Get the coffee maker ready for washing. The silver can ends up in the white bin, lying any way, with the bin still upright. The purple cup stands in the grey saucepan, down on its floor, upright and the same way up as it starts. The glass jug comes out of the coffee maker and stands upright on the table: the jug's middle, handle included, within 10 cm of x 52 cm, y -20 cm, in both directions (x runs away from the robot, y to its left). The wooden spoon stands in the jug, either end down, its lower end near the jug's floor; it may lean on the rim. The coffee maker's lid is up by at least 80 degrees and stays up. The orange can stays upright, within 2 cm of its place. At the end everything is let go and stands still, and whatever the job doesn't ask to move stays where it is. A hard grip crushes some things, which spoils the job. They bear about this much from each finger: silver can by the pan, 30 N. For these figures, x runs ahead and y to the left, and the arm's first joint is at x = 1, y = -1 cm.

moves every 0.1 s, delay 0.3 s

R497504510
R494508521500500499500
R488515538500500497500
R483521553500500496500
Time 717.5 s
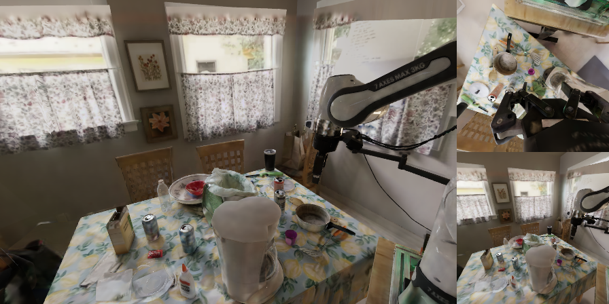C522 R574594404489599500449494414088e645492311

R478528567500499493500
R475533576499499492500
R473538581499498492500
R473542583499498494500
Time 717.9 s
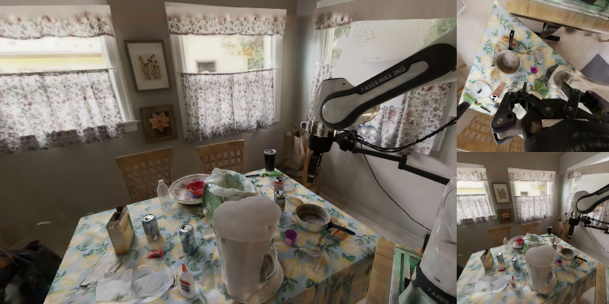C522 R572597412491600501447496415088e639489319

R473546583499498496500
R474549581500498498500
R476549575
R478548569
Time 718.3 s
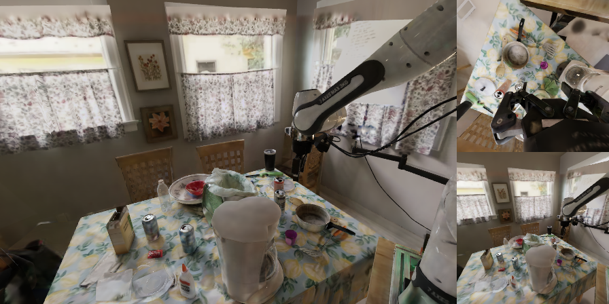C522 R565607431497600501447499415088e620488338

R483544558
R486540550
R490533537
R491527526500498500500
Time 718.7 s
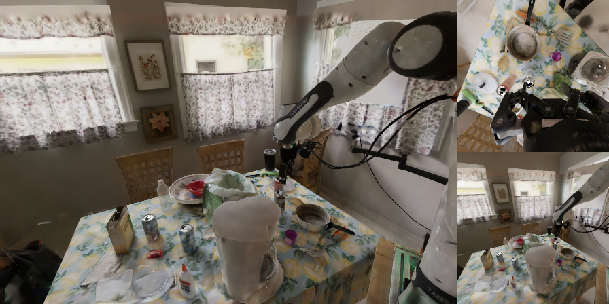C522 R559620449499600500448500415088e603494356

R493516517
R493507511
R494501508
R495498506501499503500
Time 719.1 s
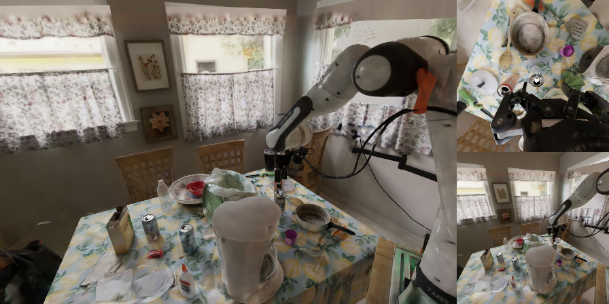C522 R558631458501600500448500415088e594501366

R496498505501499503500
R497498504
R498499504
R498499502
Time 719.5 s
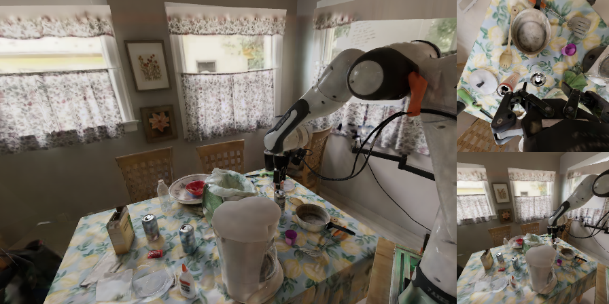C522 R557632460501600500448501414088e593503367

hold
hold
hold
hold
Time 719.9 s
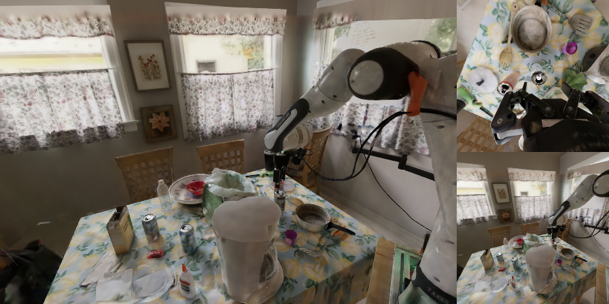C522 R556632461499600501449500414088e593503368

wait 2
R503505504
R506510508
R506522508
R504531506
R501534504
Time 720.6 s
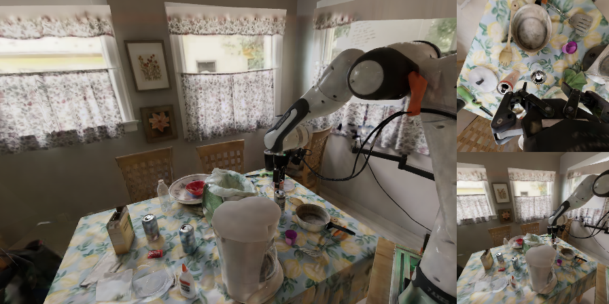C522 R556632461499600501449500414088e593503368

R499532503
R498527503
R498520504
R498516504
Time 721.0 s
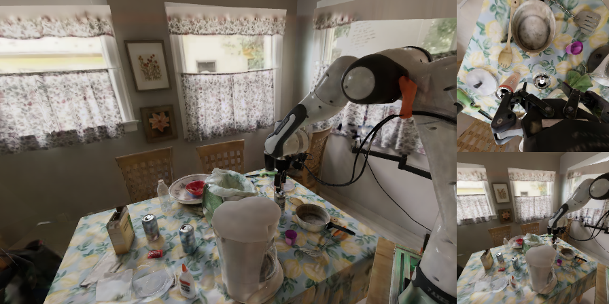C522 R558639462499600501449500414088e592506371

R499512503
R499511503
R499511503
R499511503
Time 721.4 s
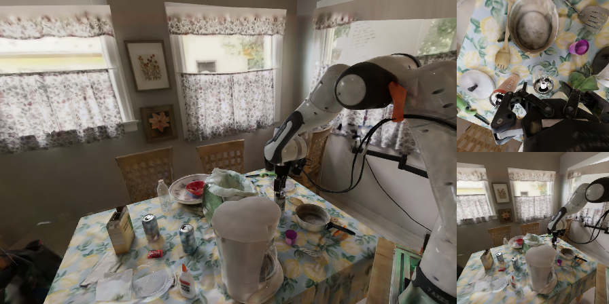C522 R557646462499600501449500414088e590509374

R499510503
R499508502
R499505502
R499503502
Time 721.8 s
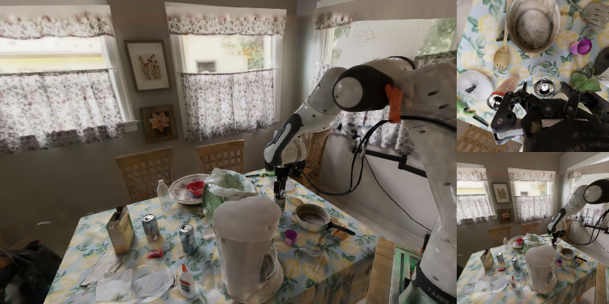C522 R558648462499600501449500414088e589510375

R499502502
R499501502
R499502502
R499502501
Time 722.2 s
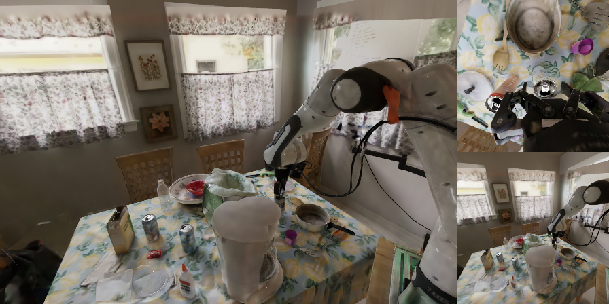C522 R557649462499600501449500414088e589511376

hold
hold
hold
hold
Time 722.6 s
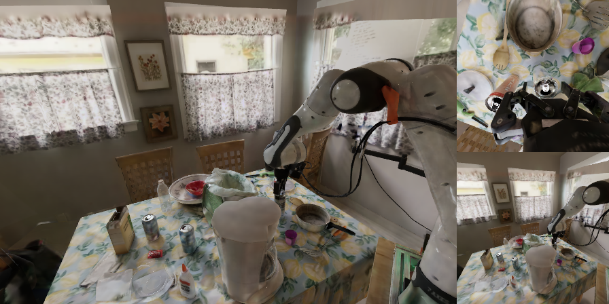C522 R557650463499600501449500414088e588512376

hold
R500499500499500500468
R500499500499500500468
R500499499499500499472
R501500499499500499481
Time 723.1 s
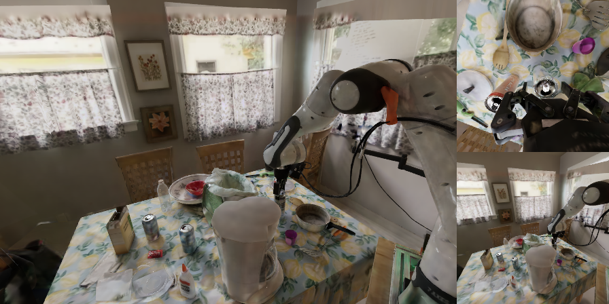C522 R557650463499600501449500414086e588512376

R501500498499500499491
R501500498
R501500498
R501500498
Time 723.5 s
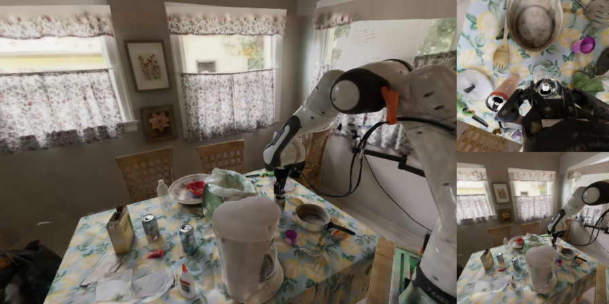C522 R557650463499600501449500414057e588512376

hold
hold
hold
hold
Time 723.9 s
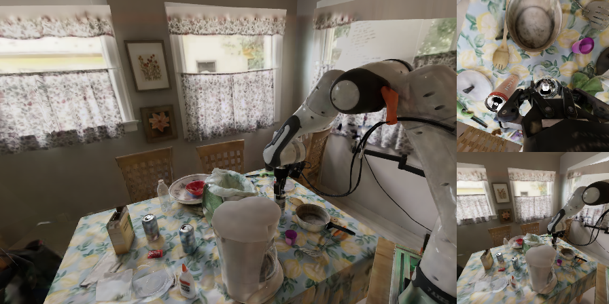C522 R557650463499600500449500414057e588512376

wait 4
R501492500
R501484500
R501473500
R500463500
R500457500
R500457499
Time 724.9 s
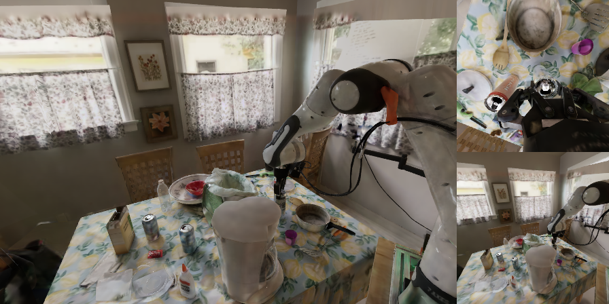C522 R557649463500600500450500413057e588511376

R500467498
R501478497
R501488497
R502493497
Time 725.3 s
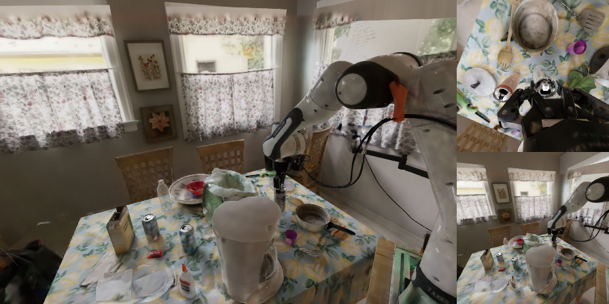C522 R557640464500600500450500413057e590508373

R502495497
R502495497
R501495497
R501495497
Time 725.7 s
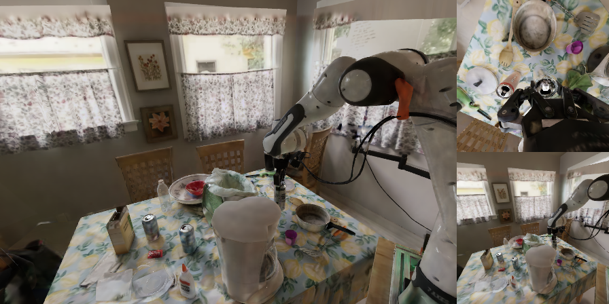C522 R557637464500600500450500413057e591507372

R501496497
R500497498
hold
hold
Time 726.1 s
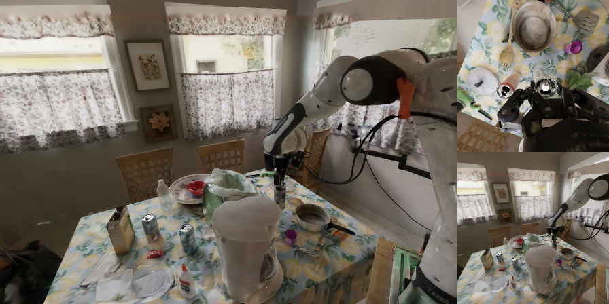C522 R557637463500600500449500414057e591506371

hold
R500502502
R500501502
R500501502
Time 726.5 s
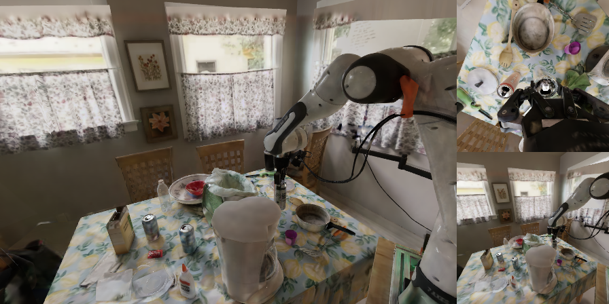C522 R557636463500600500449500414057e592505370

R500501502
R500501502
R500501502
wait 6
R496489501500499500500
R491477502499498499500
R484456504498496499500
R477437504497495499500
R472421504497495499500
R470412504497494500500
R465412503498494500500
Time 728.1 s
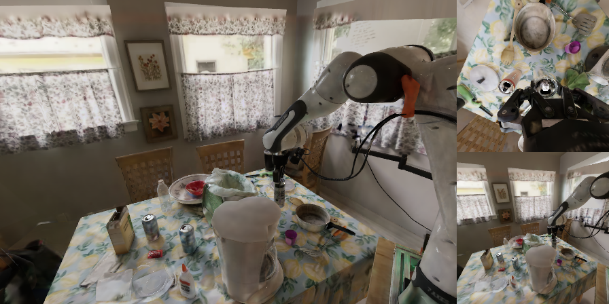C522 R555631464500600500451501413057e592504369

R462415503498493500500
R453424501498493499500
R444432500498492499500
R432449497498491499500
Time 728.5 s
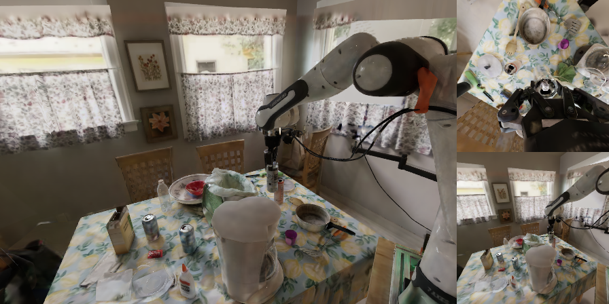C522 R546607466500600500457500410057e594501365

R422465497499491499500
R419487497499491499500
R418503497499492499500
R430516498499493499500
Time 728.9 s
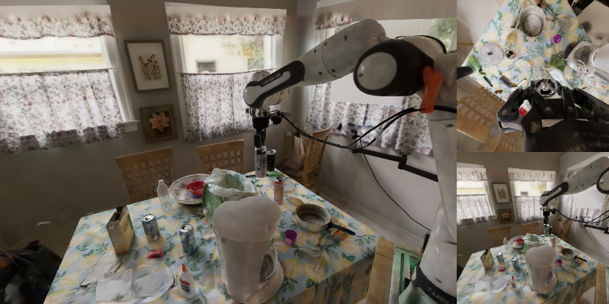C522 R530586465499600500465500406057e592502364

R440522499499494499500
R459523500498496499500
R472521501498497499500
R485513501
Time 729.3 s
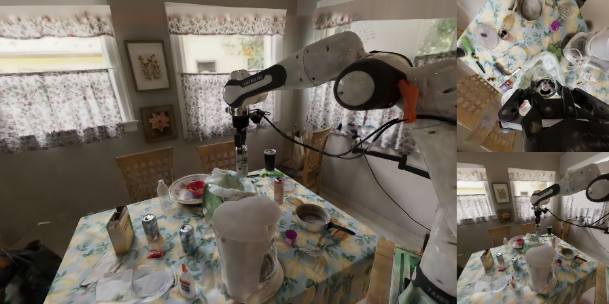C522 R508586462499600501472501404057e582509368

R491505500
R494499499
R495496499
R496496498
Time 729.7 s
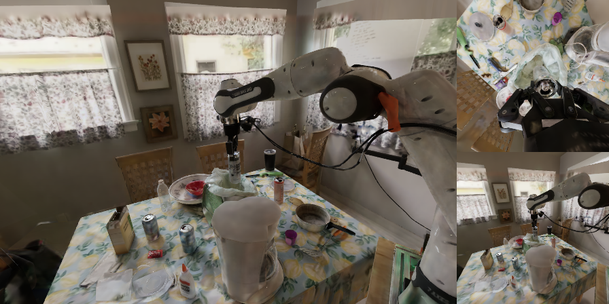C522 R500593463500600501475501403057e577515371

R497498498
R498500498
R499501499
hold
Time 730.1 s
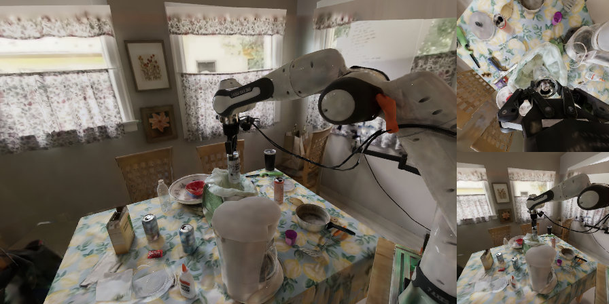C522 R499592463500600501476501403057e576516371

hold
hold
hold
R499499498
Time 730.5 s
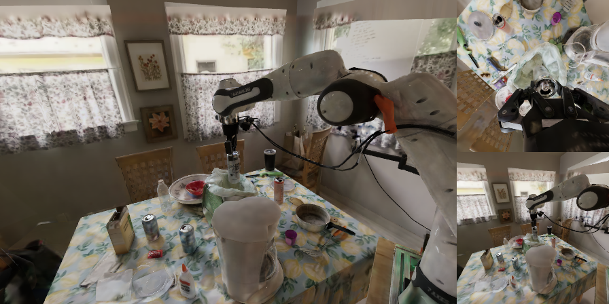C522 R499592463500600500476500403057e576517372

hold
hold
hold
hold
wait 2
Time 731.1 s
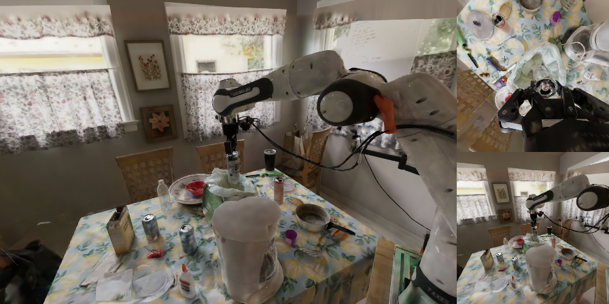C522 R499592463500600500476500403057e576518372

R499500508
R497500517
R496508520
R495517521
R495533516
R495544510
R495544508
R495547506502498502500
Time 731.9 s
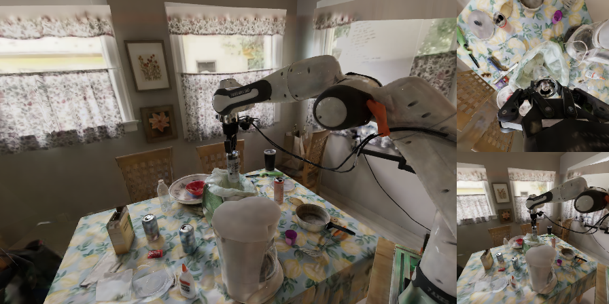C522 R499593466500600499474499403057e575521375

R497548504502498502500
R499550503501498502500
R500537501
R500537501
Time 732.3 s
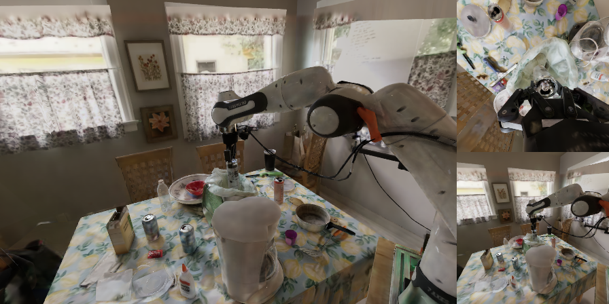C522 R498606468501600499474499403057e573525377

R500534502
R499534502
R499529502
R499526502
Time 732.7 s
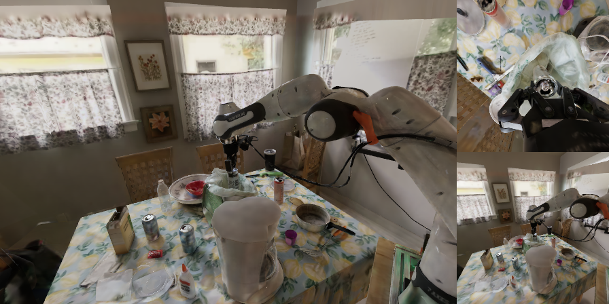C522 R498618468500600499475499403057e572528378

R499522502
R499519502
R500516502
R500515502
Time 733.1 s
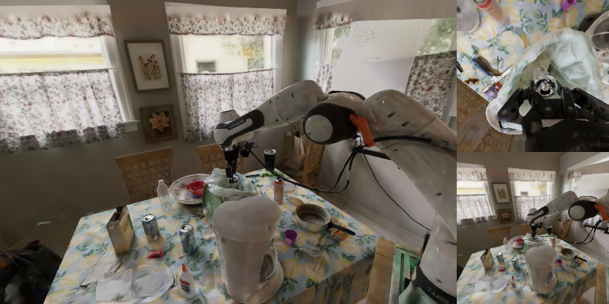C522 R498626468500600499474499403057e571530379

R499512502
R499512502
R499512502
R499513502
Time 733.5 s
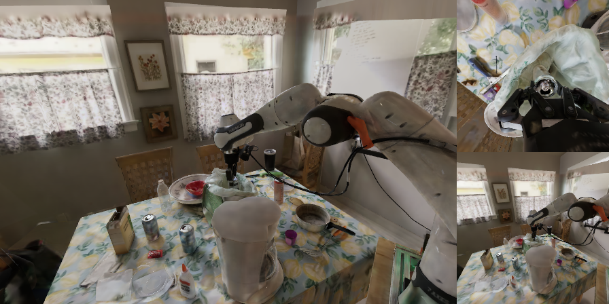C522 R498630468500600499474499403057e570532379

R499511501
R499509501
R499506501
R500504502
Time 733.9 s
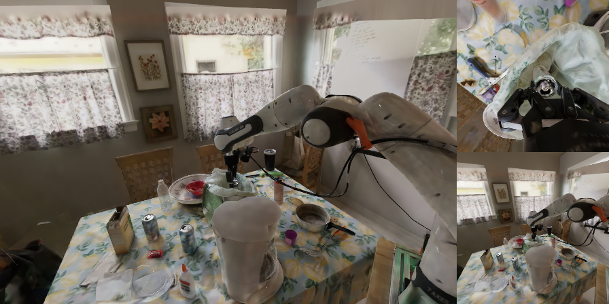C522 R498632468500600499474499403057e570533380

R500504502
R500504501
R501502500
hold
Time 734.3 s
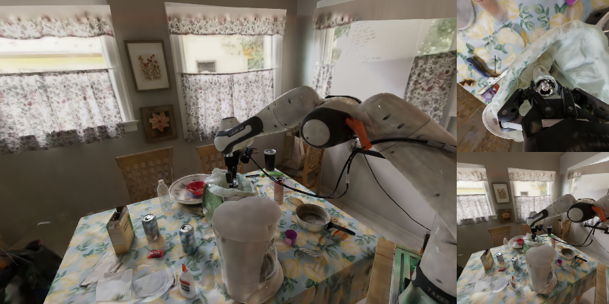C522 R497633468500600499475499403057e570533380

hold
hold
hold
R500498499
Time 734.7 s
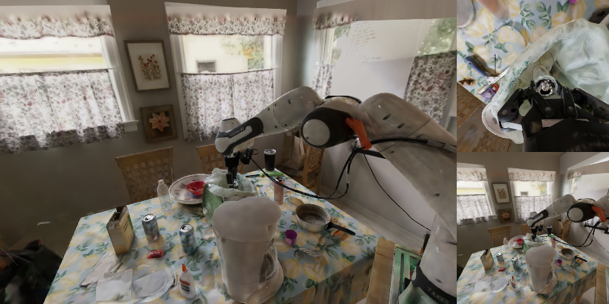C522 R497634468499600500476500403057e570533380

R500498499
R501499499
R501499499
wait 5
R500500500500500500518
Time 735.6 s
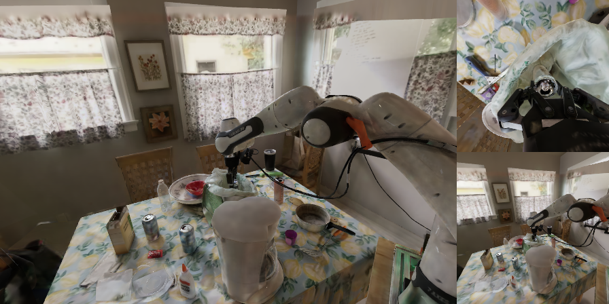C522 R497634468499600500476500403057e570533380

R500500500500500500518
R500500500500500500515
R500500500500500500506
hold
hold
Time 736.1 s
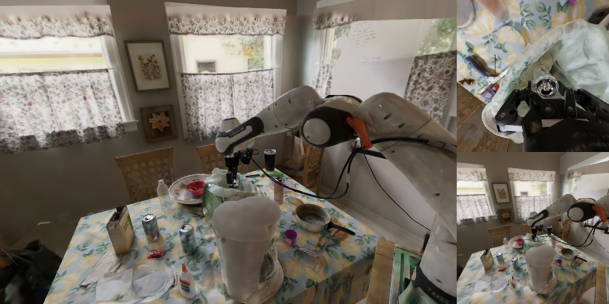C522 R498634468499600500476499403072e570532380

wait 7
R500487500
R500475500
R501460499
R504450497
R517449489498502498500
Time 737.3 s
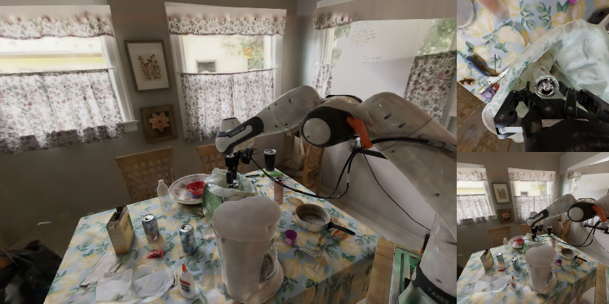C522 R497633468499600500476500403075e570532380

R529452483497504497500
R550466471494508495500
R566478461492512494500
R576496453490517492500
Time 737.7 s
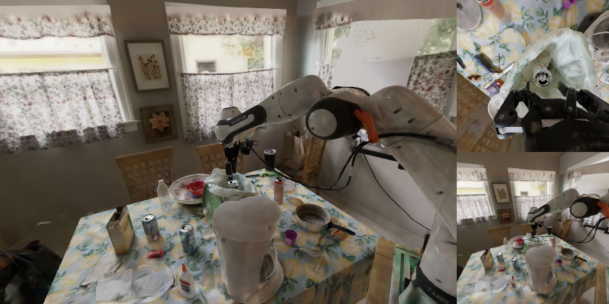C522 R498620468497600500476499403075e573526377

R580509447489520491500
R576524445489523490500
R571535446489525489500
R564544450490527488500
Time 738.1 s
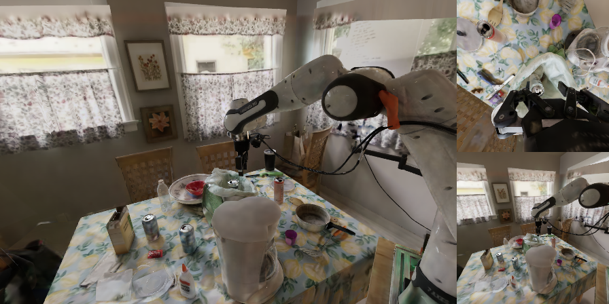C522 R514613459501600493467494406075e580514372

R557551455492528488500
R551556461495530487500
R547559464497532486500
R540558469498531485500
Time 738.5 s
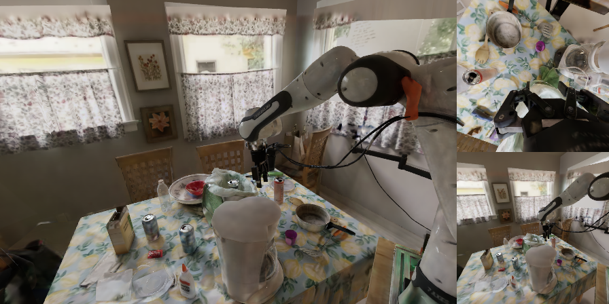C522 R534624444509597479446487417075e586507368

R535558474499530485500
R526554481500526486500
R520550487500522488500
R512540494501517490500
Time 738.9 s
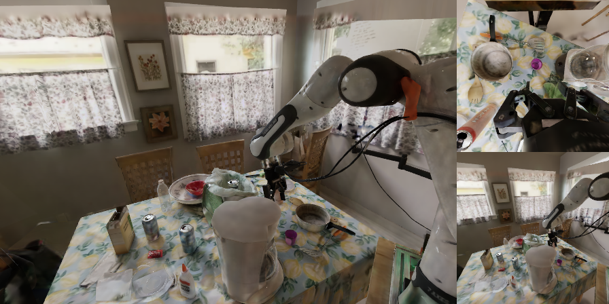C522 R549641431514594469424490436075e586507368

R507532499501513492500
R503520505502509494500
R500511509502506496500
R499505511502505497500
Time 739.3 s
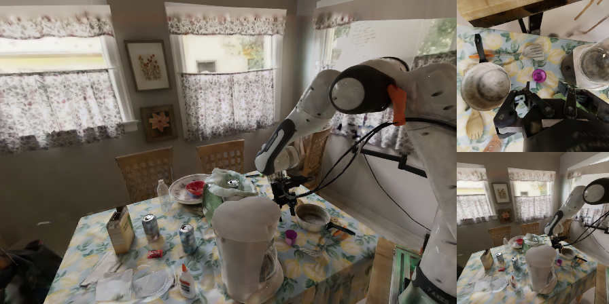C522 R556655423516592463412496452075e583511371

R498503512503504497500
R498502512503503497500
R498502512503503497500
R498502510502502498500
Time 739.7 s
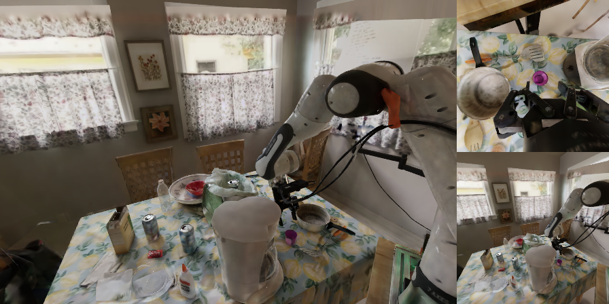C522 R557658422516591462410497456075e582512372

R498503508
R499503505
R499503503
hold
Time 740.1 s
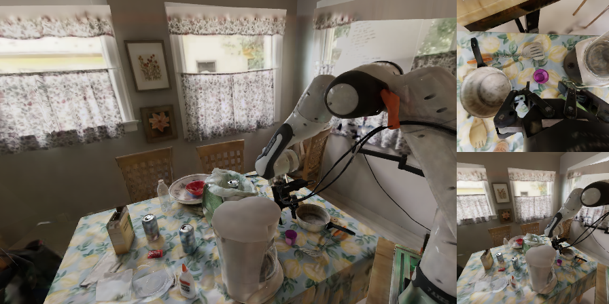C522 R557658424517592463409500458075e581513372

hold
hold
R500498498
R500498498
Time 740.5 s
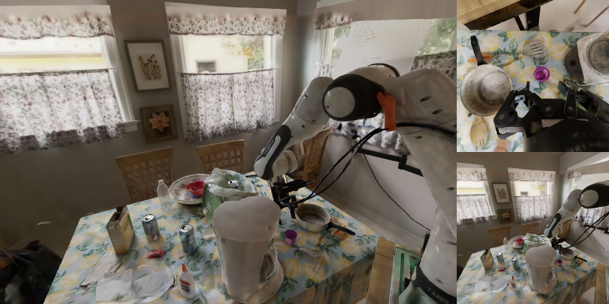C522 R556659425517592464409501458075e580514373

R501498498
R501498498
R501498498
R501498498
R501498498
R501498499
R500498499
R500498499
R500498499
R500498499
R502506496
R504515492
R506525488
R506531487
R504534489
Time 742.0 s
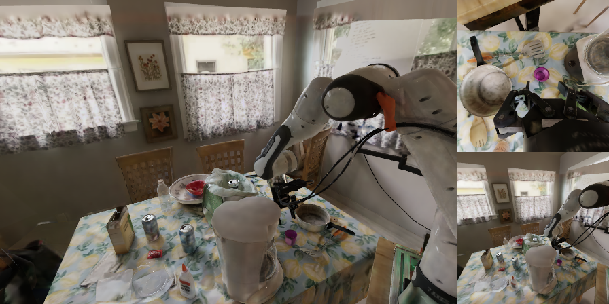C522 R556659424517591463409501459075e580514373

R503533491
R502529494
R501525496
R501522497
